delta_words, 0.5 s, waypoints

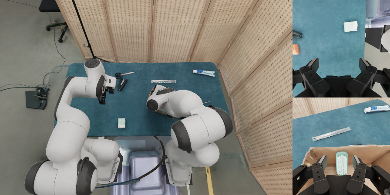R 134 1069 616, 26 71 65, 93 -1 -37, 55. L -243 926 504, -2 100 1, -6 1 -100, 85. Camera 1241, 1 88 48, 100 -2 0

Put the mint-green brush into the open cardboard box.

R up 54 near 15 ccw 1 close 1
